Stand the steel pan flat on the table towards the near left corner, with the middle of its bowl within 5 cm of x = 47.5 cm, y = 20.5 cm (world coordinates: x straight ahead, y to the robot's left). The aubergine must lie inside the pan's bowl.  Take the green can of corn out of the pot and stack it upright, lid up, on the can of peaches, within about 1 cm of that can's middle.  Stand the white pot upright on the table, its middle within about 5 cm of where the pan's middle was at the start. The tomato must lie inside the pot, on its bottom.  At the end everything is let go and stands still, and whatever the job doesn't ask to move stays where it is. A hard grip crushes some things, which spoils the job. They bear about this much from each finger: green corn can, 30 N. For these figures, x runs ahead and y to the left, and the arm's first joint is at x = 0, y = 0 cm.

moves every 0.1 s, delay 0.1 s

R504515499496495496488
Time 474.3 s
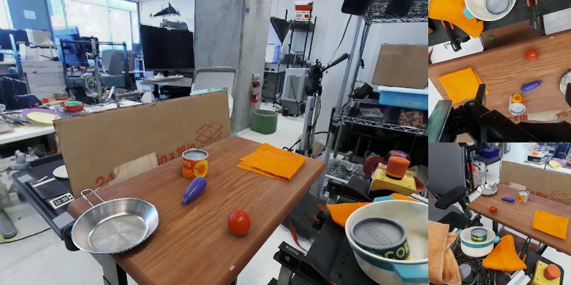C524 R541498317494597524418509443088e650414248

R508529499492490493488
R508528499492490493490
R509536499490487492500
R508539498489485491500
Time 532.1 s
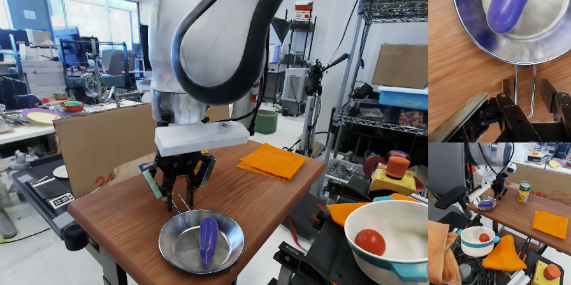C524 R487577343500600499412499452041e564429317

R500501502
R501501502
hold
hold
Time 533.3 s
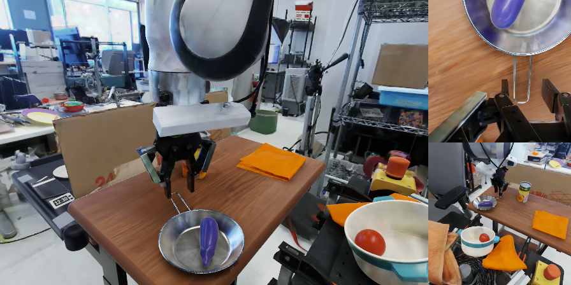C524 R489569343502600501412502452042e568424314

R543482473495502492500
R544484471495502492500
R548484468494503491500
R540484473495503493500
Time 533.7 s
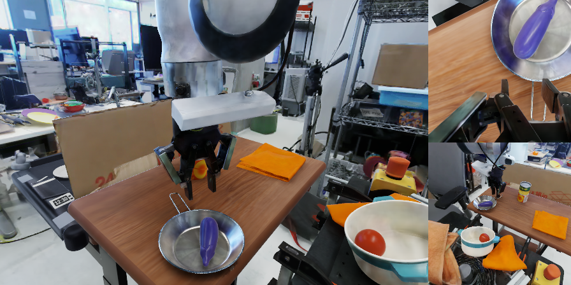C524 R499566338509600499412508452042e573419310

R540482472495503493494
R543481471495503492494
R547481468495503491500
R539483473495502493500
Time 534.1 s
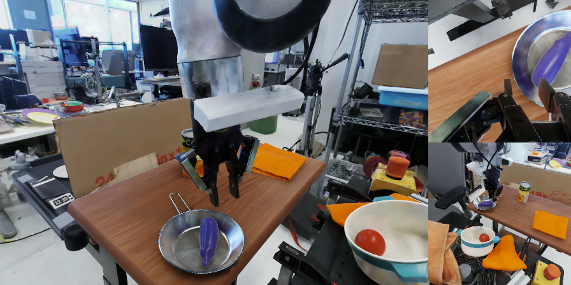C524 R510564332517599497412513453036e577415307

R539482472495502493500
R541482471495503492500
R546482468495503491500
R537483473496503493500
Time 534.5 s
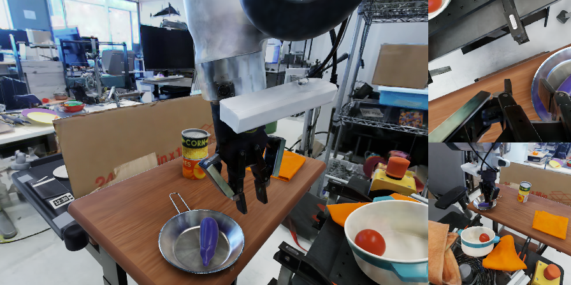C524 R520562326524597494413519454036e581412304

R538483472496503493500
R540483471495503493500
R543483469495503492500
R536484473496502494500
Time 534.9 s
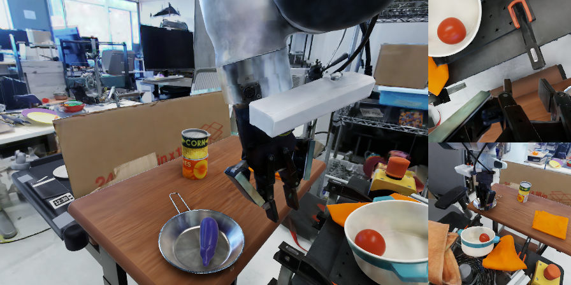C524 R531561320531595491414524455036e584409301

R533484474496502494500
R529484476496502495500
R526485478496503495500
R522485480497502496500
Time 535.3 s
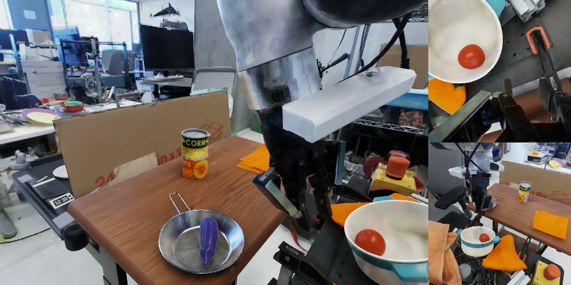C524 R540559315537592489415529455036e588407299

R518486482497502497500
R515487483497502498500
R513487484497502498500
R512488485497502498500
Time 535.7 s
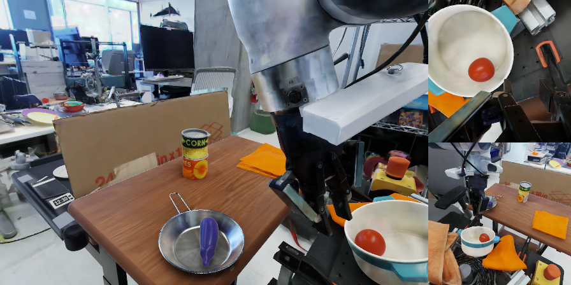C524 R545558312540591488416531456036e590405297

R512488485497502498500
R511488485497502498500
R509488486497502498500
R506488487
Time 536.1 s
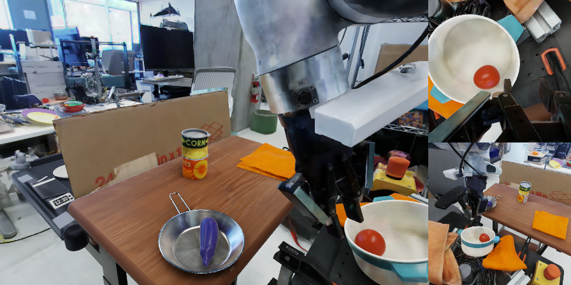C524 R547558311541590487416532456036e591405296

R504489489
R503489489
R502490490
R502491492
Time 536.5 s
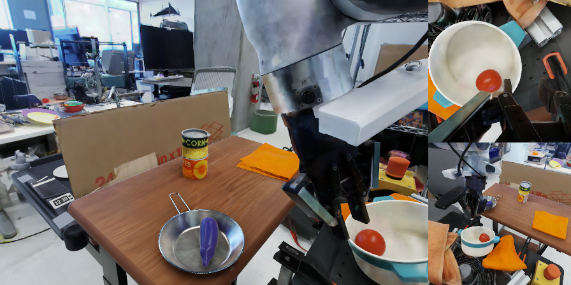C524 R548557309542590486416532457036e592405296

R501493495
R501496498
hold
hold
